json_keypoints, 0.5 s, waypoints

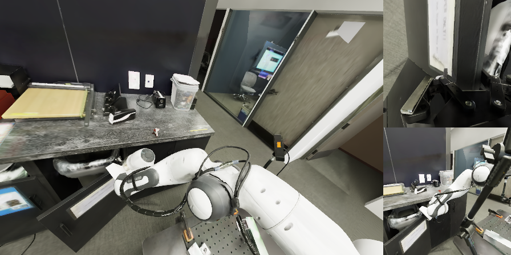R 730 398 -204, 43 39 -82, 65 50 57, 66. Camera 183 355 565, 68 -47 -57, -39 -88 25
{"arm": {"points": [679.3, 351.2, -105.8, 702.6, 376.1, -228.6, 758.2, 418.9, -179.5]}}

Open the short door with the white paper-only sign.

{"arm": {"points": [659.7, 337.8, -105.3, 688.5, 356.3, -228.1, 732.1, 411.8, -179.6]}}
